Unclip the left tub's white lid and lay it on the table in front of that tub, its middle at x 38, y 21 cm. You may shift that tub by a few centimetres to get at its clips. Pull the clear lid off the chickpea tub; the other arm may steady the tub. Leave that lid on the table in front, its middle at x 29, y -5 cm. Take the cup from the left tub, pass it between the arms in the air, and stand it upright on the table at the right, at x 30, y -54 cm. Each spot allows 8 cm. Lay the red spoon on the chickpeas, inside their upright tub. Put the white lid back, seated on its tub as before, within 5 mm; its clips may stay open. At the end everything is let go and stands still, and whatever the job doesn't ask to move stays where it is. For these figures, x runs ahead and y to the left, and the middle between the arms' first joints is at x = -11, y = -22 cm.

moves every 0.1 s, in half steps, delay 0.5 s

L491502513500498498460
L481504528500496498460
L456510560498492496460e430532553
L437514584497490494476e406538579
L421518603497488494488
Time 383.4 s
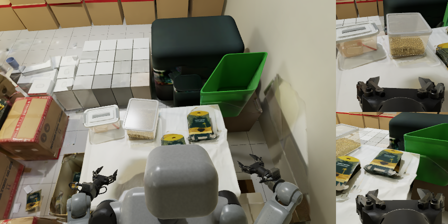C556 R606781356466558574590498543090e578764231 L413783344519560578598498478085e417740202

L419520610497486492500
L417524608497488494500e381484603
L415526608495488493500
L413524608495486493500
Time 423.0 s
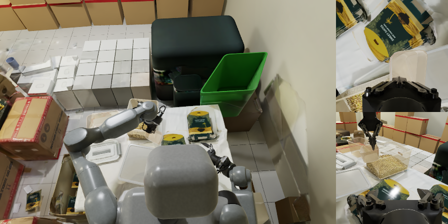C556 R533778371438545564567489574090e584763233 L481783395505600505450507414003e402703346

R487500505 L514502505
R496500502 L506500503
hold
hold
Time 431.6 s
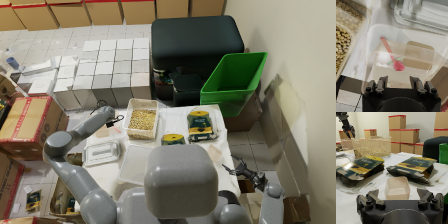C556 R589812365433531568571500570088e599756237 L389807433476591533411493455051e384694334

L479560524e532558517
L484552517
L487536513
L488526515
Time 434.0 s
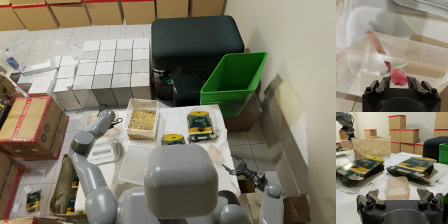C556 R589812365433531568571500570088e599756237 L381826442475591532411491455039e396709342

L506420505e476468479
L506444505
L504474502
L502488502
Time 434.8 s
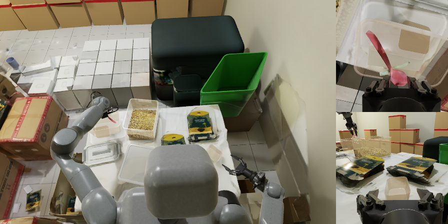C556 R589812365433531568571500570088e599756237 L381796443475591533411492455039e387694336

hold
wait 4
L512488499
L524476500
L556464506
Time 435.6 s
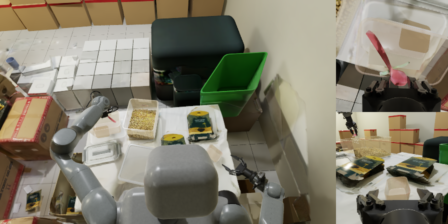C556 R589812365433531568571500570088e599756237 L381796444475591533411492455039e387693336

L576458508
L611474513
L627490517
L639504514
L641506512
L638508512
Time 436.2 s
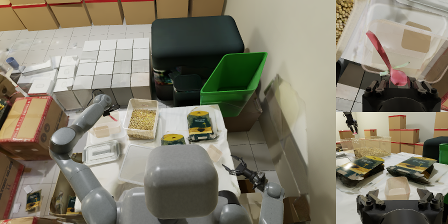C556 R589812365433531568571500570088e599756237 L389790444475591532412492454039e389691338

L635506514e566532539
L605522513e559542530
L584540508
L540570502
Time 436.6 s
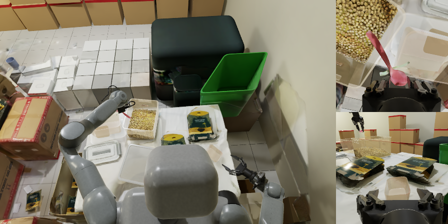C556 R589812365433531568571500570088e599756237 L415788447475591533411492454039e398692345

L518588502
L502602498
L498602498
L496580498e520558498
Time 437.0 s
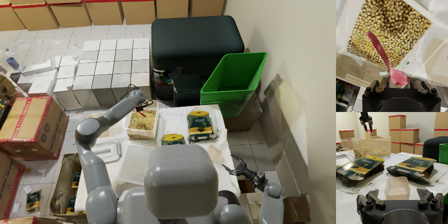C556 R589812365433531568571500570088e599756237 L439793449476591533411493455039e411699351

L494558497e513548495
L500538498
L504528500
L502516500500502500514
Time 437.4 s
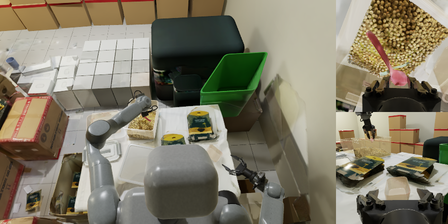C556 R589812365433531568571500570088e599756237 L441809450476591533411493455039e417706353

L500504500500502500512
L500500500500500500510
hold
hold
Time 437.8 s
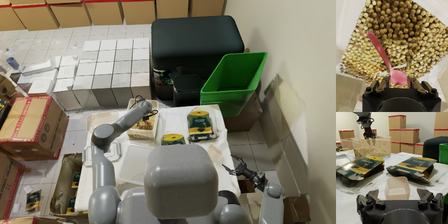C556 R589812365433531568571500570088e599756237 L440818450475591533411492455039e420713353

hold
L502484496
L505468494
L511426491
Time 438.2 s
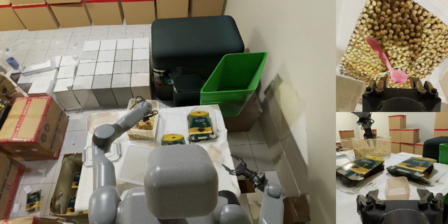C556 R589812365433531568571500570088e599756237 L440818449475591533411492455050e420714352

L516396483
L520382484
L520390480502500498500e459458488
L495424467500490496492e456476481
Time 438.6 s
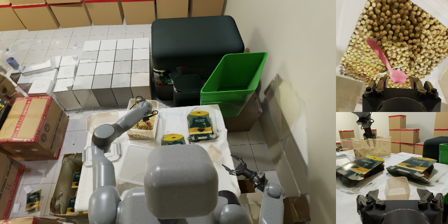C556 R589812365433531568571500570088e599756237 L440814448475591532411491455050e417710352

L476452459501480492492
L438482439499466488494
L419500424499456486500
L402508414500450484500
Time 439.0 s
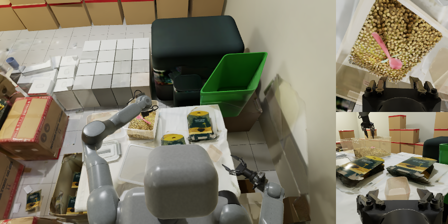C556 R589812365433531568571500570088e599756237 L442792444474591532412492453049e408702350

L406512410500450484500
L403512408500448484500
L405512408498448484500e425492426
L403516408498448484500e430490421
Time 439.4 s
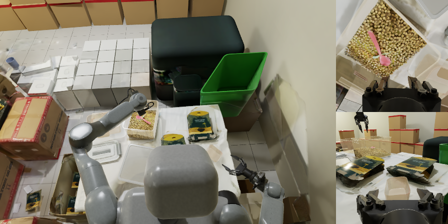C556 R589812365433531568571500570088e599756237 L428789432474593525428499430043e395700342

L400514414500448484500
L406536416502450484500
L414558419501452486500
L429588425497458488500
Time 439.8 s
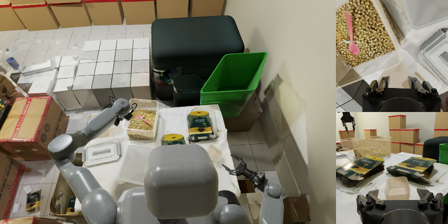C556 R589812365433531568571500570088e599756237 L410791415478596516456505410043e381701329

L438604436497464490500
L447610446499470492500
L449606451499472494500
L465576464498480496500
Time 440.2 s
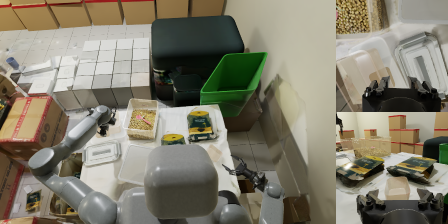C556 R589812365433531568571500570088e599756237 L390797398484598509492508401043e370702315

L474550475498486498500
L487522493500494498500
L492508497e499512494
hold
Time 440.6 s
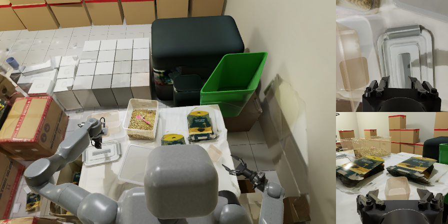C556 R589812365433531568571500570088e599756237 L380818388489599506515508401043e366707307

hold
L498502498
L498502498
hold
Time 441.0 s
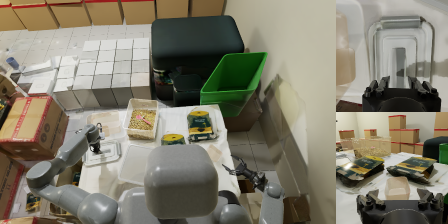C556 R589812365433531568571500570088e599756237 L377824385490599505520507402043e366710305

L500518498
L502534498
L506536499
L506530501
L502516500500498500473
L502508500500498500473
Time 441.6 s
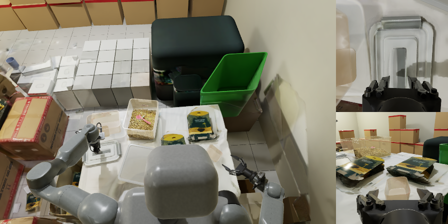C556 R589812365433531568571500570088e599756237 L377825385490599505521507402043e367712305

L502506498500500502480
L502504498500500500487
L504506496500502500487
L504506496500502500487
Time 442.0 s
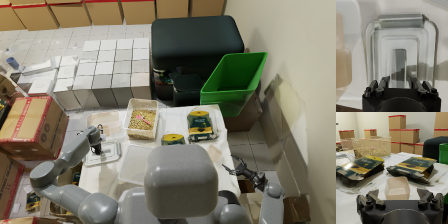C556 R589812365433531568571500570088e599756237 L377829385491599505522507403036e367713306

L504496498
L504486498
L504472498
L502460504
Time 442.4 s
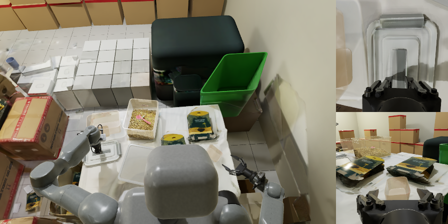C556 R589812365433531568571500570088e599756237 L377830385490599505522507403030e367713306

L504432504
L503408506
L505390511
L507386509e486478475
L507386509e488480475
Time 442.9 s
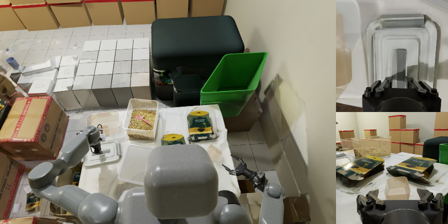C556 R589812365433531568571500570088e599756237 L377826384490599504521506402030e366711304

L509390509
L505418509
L503442508
L504474502
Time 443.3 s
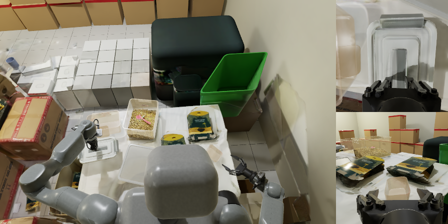C556 R589812365433531568571500570088e599756237 L377806383490599503521505402030e364706300

L504488504
L502496502
L502496502
L502496502
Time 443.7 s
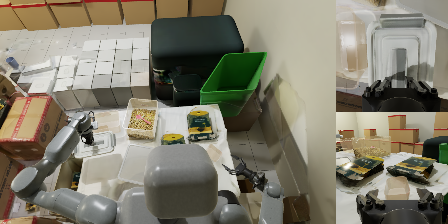C556 R589812365433531568571500570088e599756237 L377789384490599504521506402030e362702297

L502496502
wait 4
L500500516
L499500530
L497498570
L492498598
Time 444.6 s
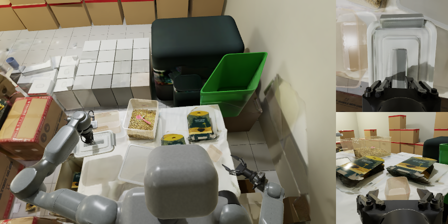C556 R589812365433531568571500570088e599756237 L378788385490599505521507402030e363702299

L492496620
L488498623
L490500618
L493502608e580492603
L497506594e583492593
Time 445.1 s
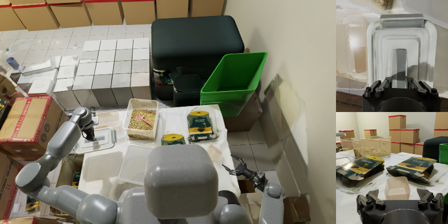C556 R589812365433531568571500570088e599756237 L378788400490599505520507402030e369703311

L497506586
L498524560
L496538540
L491550513
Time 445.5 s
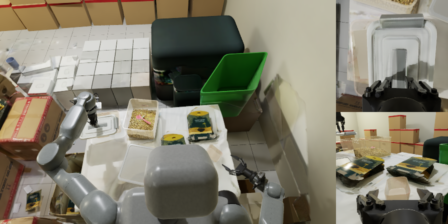C556 R589812365433531568571500570088e599756237 L379788420491600505520506402030e380704328

L494550503
L496540498
L500530498
L500522500
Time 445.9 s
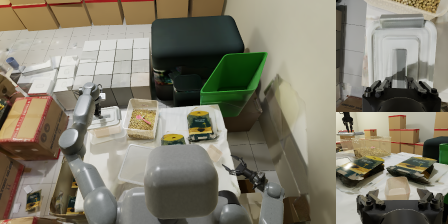C556 R589812365433531568571500570088e599756237 L380792434490599505520507402030e395705342

L500520500
L500516500500500500514
L500510500500500500511
L502508500500500500509
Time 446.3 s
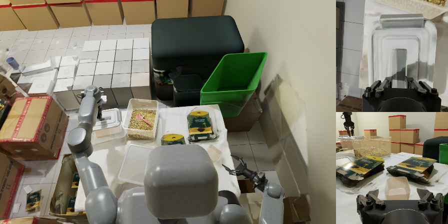C556 R589812365433531568571500570088e599756237 L379799434490599505521507402030e400708344

L502506498
L502506498
L502504500
L500504500
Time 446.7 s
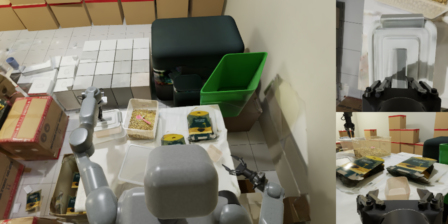C556 R589812365433531568571500570088e599756237 L379801434490599505521507403038e401710345

hold
hold
hold
hold
